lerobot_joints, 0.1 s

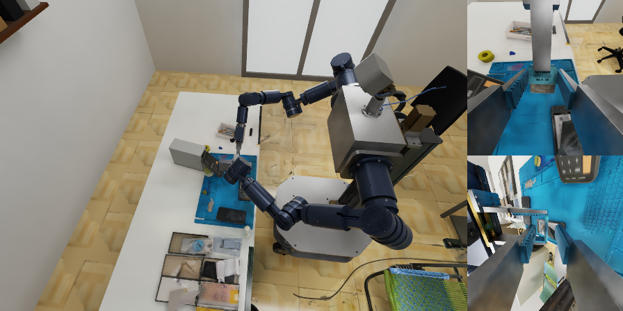R joints 147 -95 54 57 66 -77 -144, 495 -69 133, 3 74 -67, 0 -67 -74, 26. L joints -132 -108 128 -54 -53 66 56, 496 -45 124, -2 -76 -65, -100 2 0, 38. Camera 420 710 1197, 7 -59 -80, -99 -12 -1
{"right_j1.pos": 146.8, "right_j2.pos": -94.9, "right_j3.pos": 54.1, "right_j4.pos": 56.6, "right_j5.pos": 66.3, "right_j6.pos": -77.0, "right_j7.pos": -143.5, "right_grip.pos": 28, "left_j1.pos": -132.2, "left_j2.pos": -108.4, "left_j3.pos": 128.4, "left_j4.pos": -53.9, "left_j5.pos": -53.2, "left_j6.pos": 66.2, "left_j7.pos": 55.9, "left_grip.pos": 41}

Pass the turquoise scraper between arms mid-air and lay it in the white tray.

{"right_j1.pos": 146.4, "right_j2.pos": -95.9, "right_j3.pos": 53.6, "right_j4.pos": 55.3, "right_j5.pos": 65.8, "right_j6.pos": -75.6, "right_j7.pos": -144.2, "right_grip.pos": 28, "left_j1.pos": -132.2, "left_j2.pos": -108.4, "left_j3.pos": 128.4, "left_j4.pos": -53.9, "left_j5.pos": -53.2, "left_j6.pos": 66.1, "left_j7.pos": 56.0, "left_grip.pos": 25}
